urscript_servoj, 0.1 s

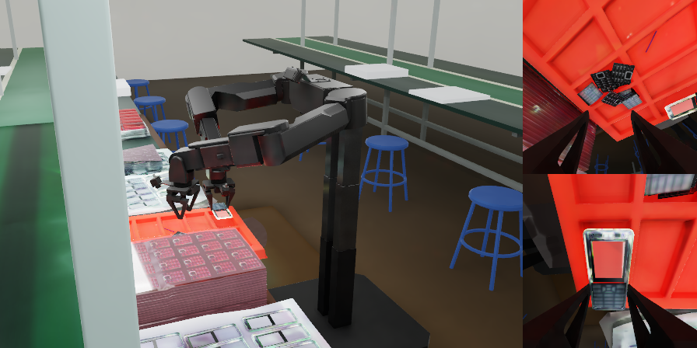R joints -81 15 112 -95 -77 1 65, 487 2 61, 1 3 -100, 100 -8 1, 54. L joints 84 -29 -101 73 91 6 -76, 650 161 134, 0 0 -100, -62 -78 0, 62. Torso joints 79. Base. Camera 1004 1657 812, -35 -87 -34, -93 38 0
servoj([-1.4061, 0.2611, 1.9531, -1.6593, -1.3449, 0.0164, 1.1389]) # right
rq_move(118) # right
servoj([1.4720, -0.5010, -1.7566, 1.2790, 1.5810, 0.1102, -1.3230]) # left
rq_move(97) # left
set_torso([0.079])
set_base([0.000, 0.000, 0.0000])

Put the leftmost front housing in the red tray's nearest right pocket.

servoj([-1.3882, 0.2556, 1.9596, -1.6470, -1.3271, 0.0154, 1.1239]) # right
rq_move(132) # right
rq_move(95) # left
set_base([0.000, 0.000, -0.0005])
